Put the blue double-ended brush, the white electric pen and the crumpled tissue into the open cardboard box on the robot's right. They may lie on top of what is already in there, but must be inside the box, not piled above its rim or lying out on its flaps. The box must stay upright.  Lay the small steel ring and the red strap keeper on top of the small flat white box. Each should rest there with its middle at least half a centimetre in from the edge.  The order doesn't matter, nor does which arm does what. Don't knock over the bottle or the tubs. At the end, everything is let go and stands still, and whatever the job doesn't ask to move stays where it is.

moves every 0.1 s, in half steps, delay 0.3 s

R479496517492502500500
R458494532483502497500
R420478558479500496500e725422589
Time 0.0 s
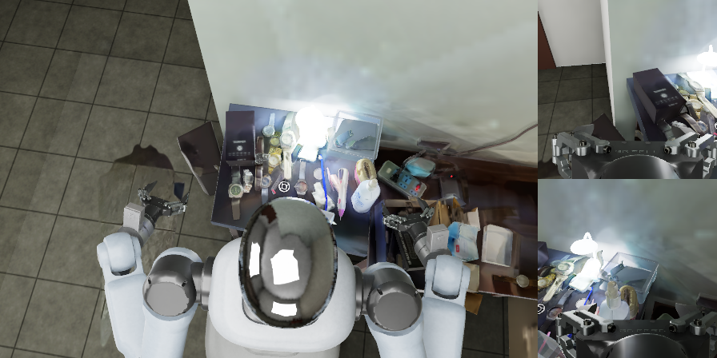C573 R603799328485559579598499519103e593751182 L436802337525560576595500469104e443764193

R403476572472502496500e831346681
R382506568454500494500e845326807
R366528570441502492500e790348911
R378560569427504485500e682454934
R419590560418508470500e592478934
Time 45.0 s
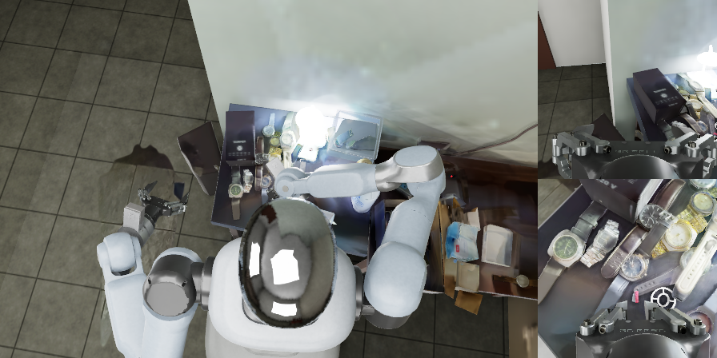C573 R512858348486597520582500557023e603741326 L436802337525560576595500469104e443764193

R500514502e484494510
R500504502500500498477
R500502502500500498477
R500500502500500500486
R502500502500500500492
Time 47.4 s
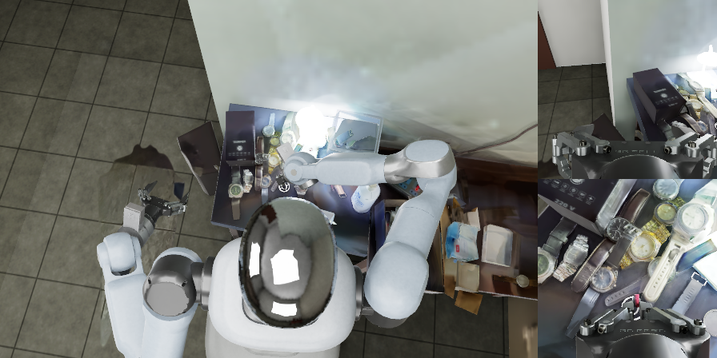C573 R523852361488597521587500549009e607733326 L436802337525560576595500469104e443764193

R576504580502524498492
R547522557502514500492
R527536541
R510546520
R502546512e468508515
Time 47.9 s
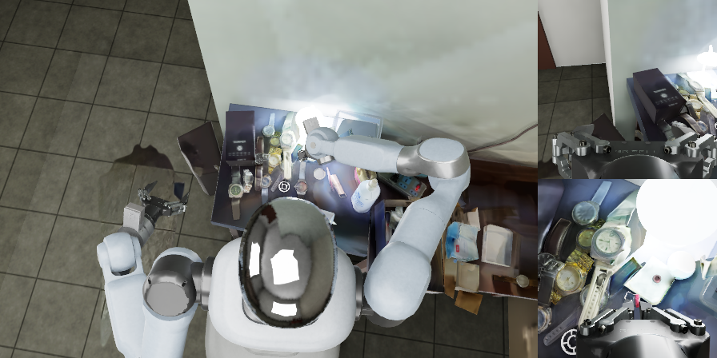C573 R543852383493597523596500529009e611729325 L436802337525560576595500469104e443764193

R502536508e471500516
R504522507
R504510507500500500514
R498504502500500500510
R500504500500500500507
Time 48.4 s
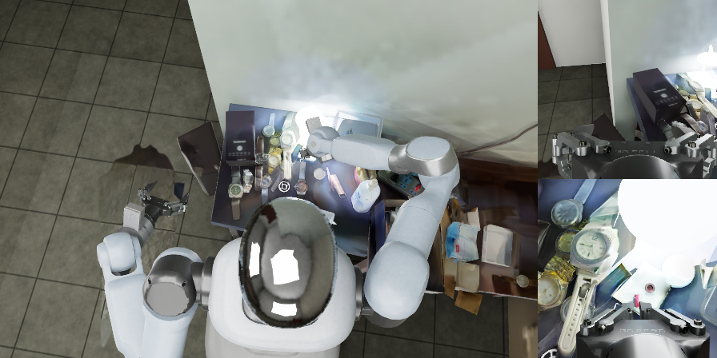C573 R544861386493597523596500529009e607731327 L436802337525560576595500469104e443764193

R500504498
hold
hold
hold
hold
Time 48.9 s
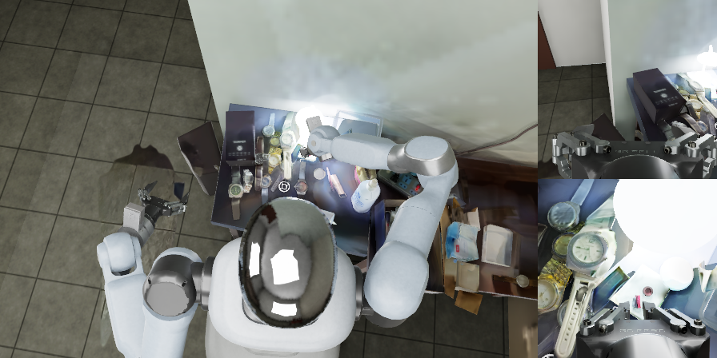C573 R543861386493597523596500529017e607731327 L436802337525560576595500469104e443764193

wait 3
R501478496
R504456491
R506432480
R504420472
R500436461
R501458455e528464488
R499480467e513478495
R502492489
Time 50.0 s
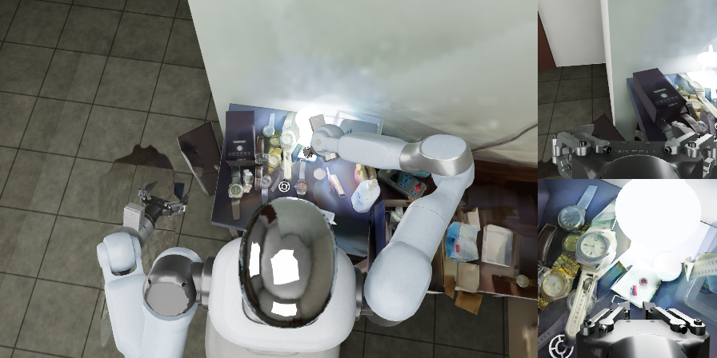C573 R545847381494597524596499529017e614724325 L436802337525560576595500469104e443764193

R504498499
R504498499
R504498499
R504498499
hold
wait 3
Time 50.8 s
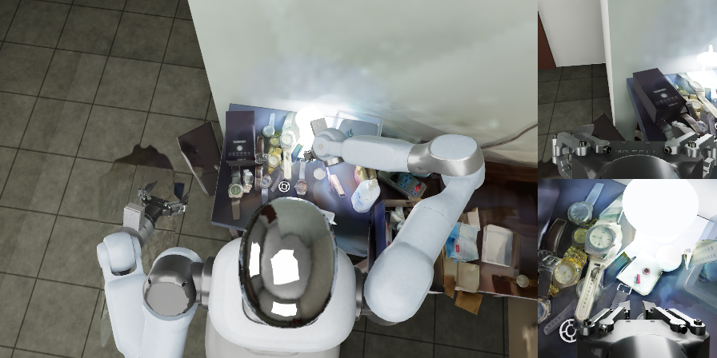C573 R545845377493597523596500529017e616720324 L436802337525560576595500469104e443764193

hold
hold
hold
hold
hold
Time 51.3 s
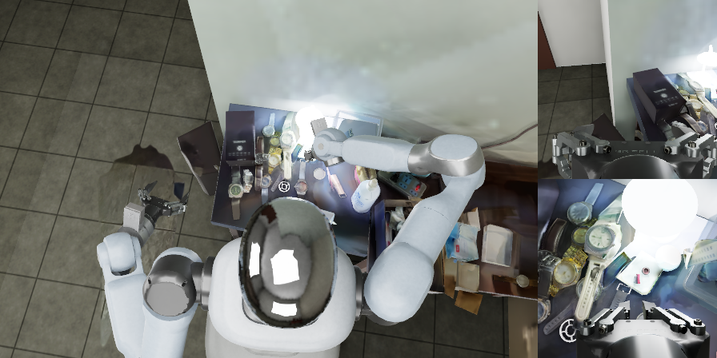C573 R545845377493597523596500529017e617720324 L436802337525560576595500469104e443764193

hold
hold
hold
hold
hold
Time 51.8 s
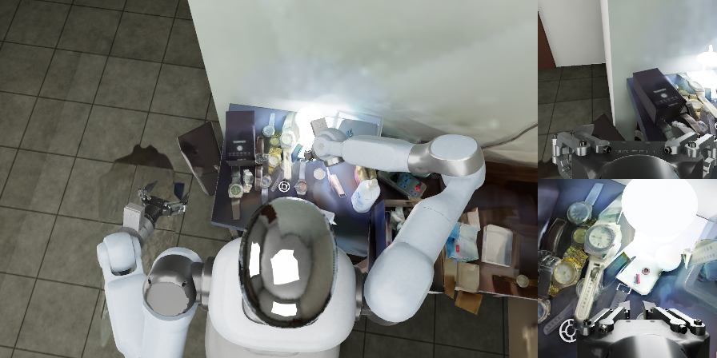C573 R545845377493597523596500529017e617720324 L436802337525560576595500469104e443764193

done
